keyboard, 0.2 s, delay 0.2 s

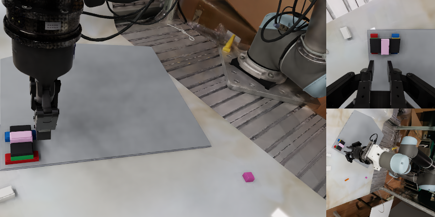R -98 365 362, 1 100 -1, -35 1 94, 28. Camera 427, 16 61 78, 97 -25 0

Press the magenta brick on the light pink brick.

> d11 r3 w1 x1
